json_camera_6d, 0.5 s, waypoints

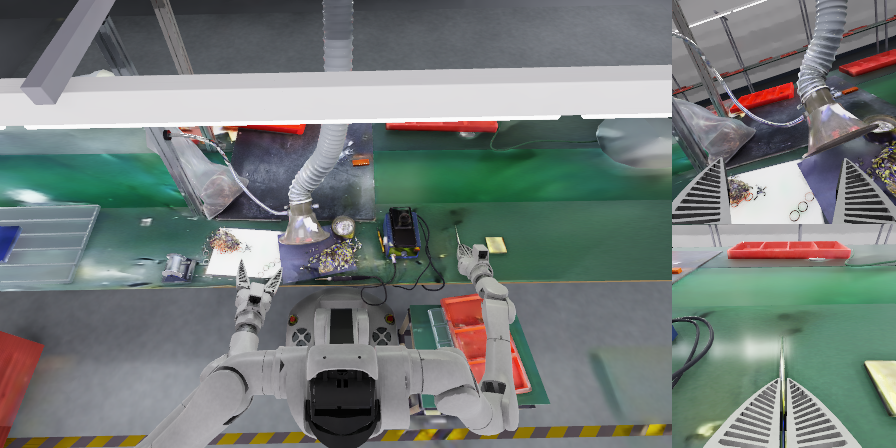R 503 93 1435, 1 -42 91, 100 1 -1, 3. L -246 141 1178, 0 -63 78, 95 23 19, 119. Camera 1306, -2 -52 -86
{"right": {"position": [0.503, 0.093, 1.435], "rotation": [0.004, -0.909, -0.416, 1.000, 0.007, -0.007], "gripper": 0.003}, "left": {"position": [-0.246, 0.141, 1.178], "rotation": [0.300, -0.741, -0.601, 0.954, 0.230, 0.192], "gripper": 0.119}}

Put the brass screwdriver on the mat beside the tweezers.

{"right": {"position": [0.503, 0.091, 1.437], "rotation": [-0.005, -0.908, -0.419, 1.000, 0.002, -0.016], "gripper": 0.029}, "left": {"position": [-0.246, 0.141, 1.178], "rotation": [0.300, -0.741, -0.601, 0.954, 0.230, 0.192], "gripper": 0.119}}
